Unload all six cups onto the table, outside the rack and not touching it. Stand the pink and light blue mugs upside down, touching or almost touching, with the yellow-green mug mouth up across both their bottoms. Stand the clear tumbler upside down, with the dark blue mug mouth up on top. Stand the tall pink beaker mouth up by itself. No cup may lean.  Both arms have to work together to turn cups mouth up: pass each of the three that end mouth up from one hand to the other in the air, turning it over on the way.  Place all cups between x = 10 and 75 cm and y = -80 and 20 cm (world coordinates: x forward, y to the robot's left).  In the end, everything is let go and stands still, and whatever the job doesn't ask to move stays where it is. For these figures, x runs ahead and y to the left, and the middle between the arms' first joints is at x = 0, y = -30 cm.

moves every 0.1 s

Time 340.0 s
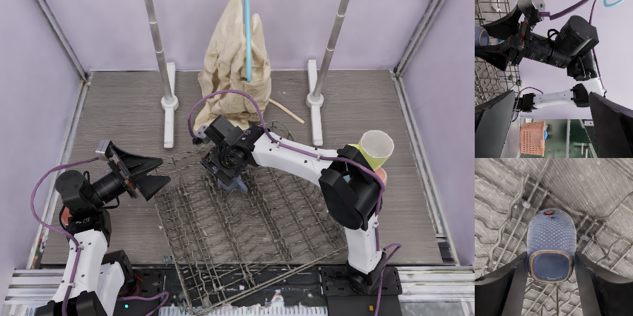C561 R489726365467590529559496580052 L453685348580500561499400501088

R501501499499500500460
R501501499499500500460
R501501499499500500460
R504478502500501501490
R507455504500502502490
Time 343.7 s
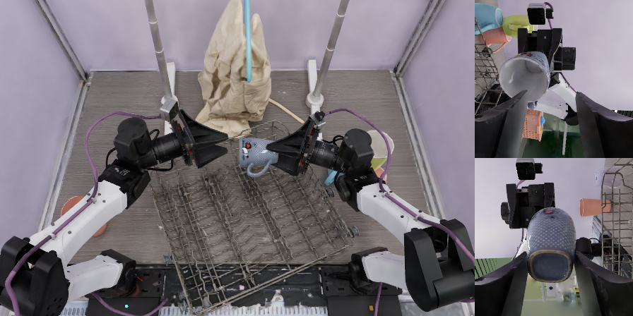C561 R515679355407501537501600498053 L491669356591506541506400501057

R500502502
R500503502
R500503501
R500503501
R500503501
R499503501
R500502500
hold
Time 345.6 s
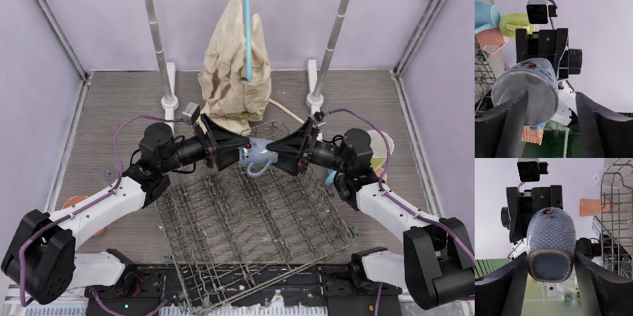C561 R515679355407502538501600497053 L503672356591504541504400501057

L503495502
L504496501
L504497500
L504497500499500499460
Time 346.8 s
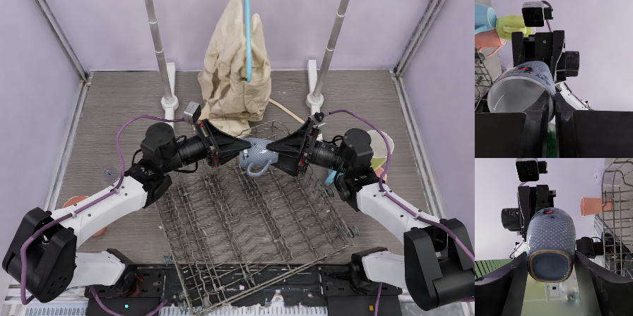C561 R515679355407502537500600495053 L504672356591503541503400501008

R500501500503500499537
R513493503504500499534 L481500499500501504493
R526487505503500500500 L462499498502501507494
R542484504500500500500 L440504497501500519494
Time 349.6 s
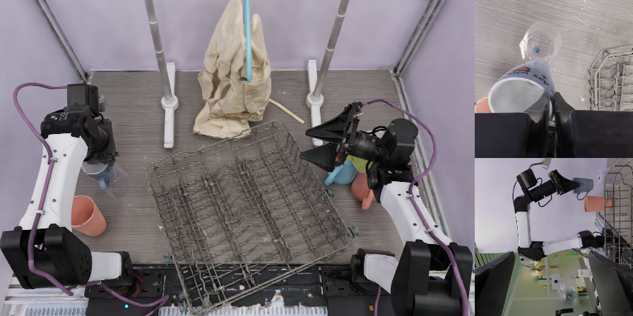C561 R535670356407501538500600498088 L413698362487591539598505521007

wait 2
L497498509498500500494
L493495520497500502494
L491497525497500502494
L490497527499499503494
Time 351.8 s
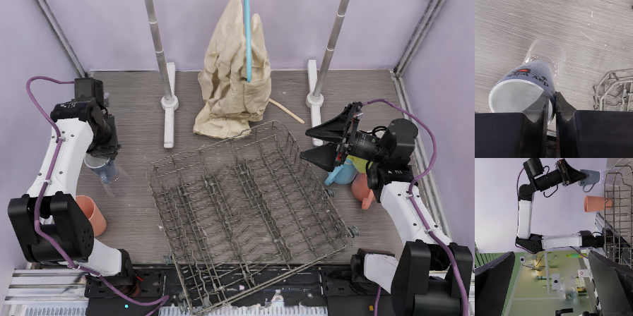C561 R535670356407501538500600498088 L410705370484592535597509521020

L501498500501500500526
L501499498
L501476500
L500453502
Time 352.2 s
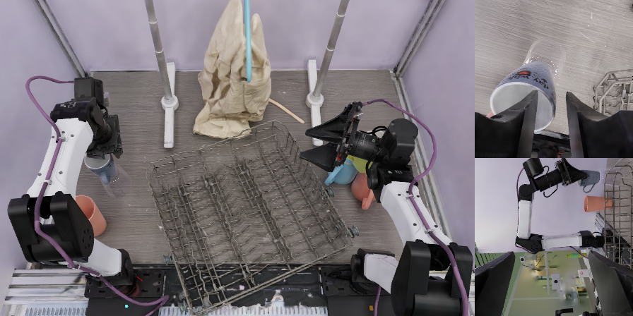C561 R535670356407501538500600498088 L410703370484592535597509521034

L500440500
L501442496
L502474487493500499500
L502497484489500499500
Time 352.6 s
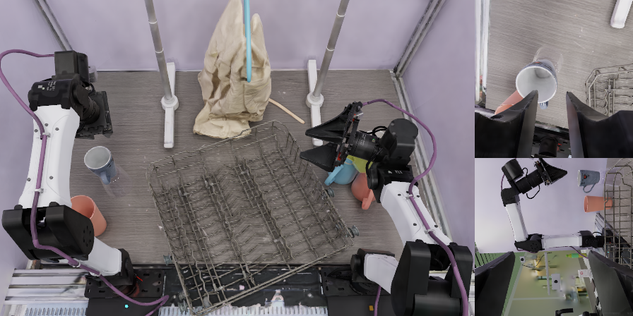C561 R535670356407501538500600498088 L410684373483588544597507522034

L501508487489500499500
L501508492492500499500
L501504496495500500500
L500503498496500500500
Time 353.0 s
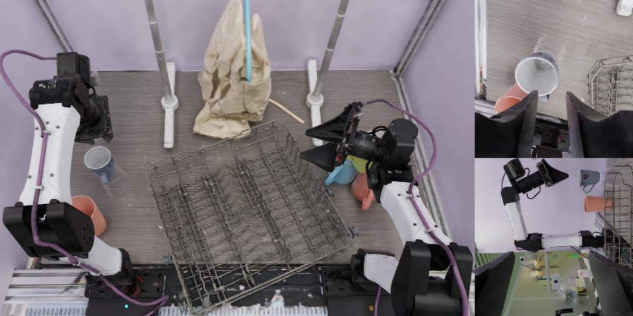C561 R535670356407501538500600498088 L410686370484591537597509522034

L500502499497500500500
hold
hold
hold
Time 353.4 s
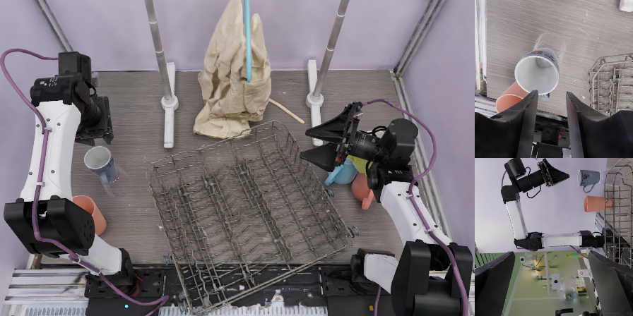C561 R535670356407501538500600498088 L410686370484592535597509521034

hold
hold
hold
hold
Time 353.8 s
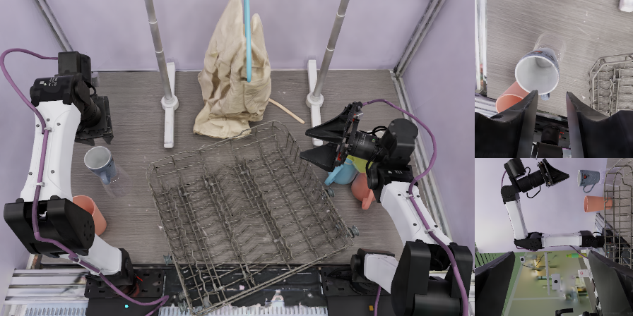C561 R535670356407501538500600498088 L410686370484592535597509521034

hold
hold
hold
hold
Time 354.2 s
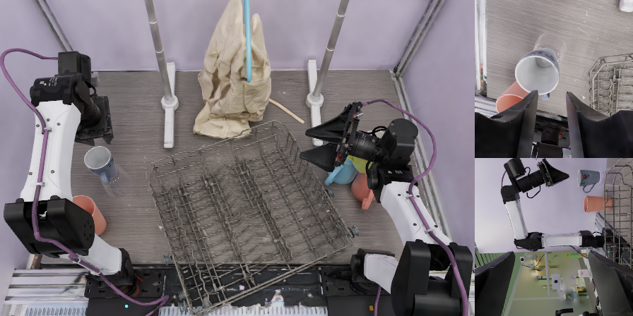C561 R535670356407501538500600498088 L410686370484592535597509521034

hold
hold
hold
hold
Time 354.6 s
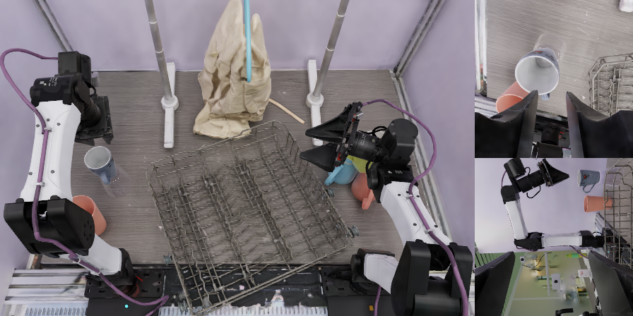C561 R535670356407501538500600498088 L410686370484592535597509521034

done
